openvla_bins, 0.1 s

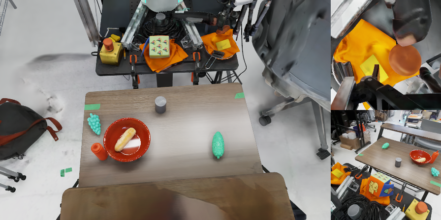R 247 -367 1046, 2 39 92, 49 -81 34, 86. Camera 862, 0 -45 -89

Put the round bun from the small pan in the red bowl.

128 130 134 129 128 127 249
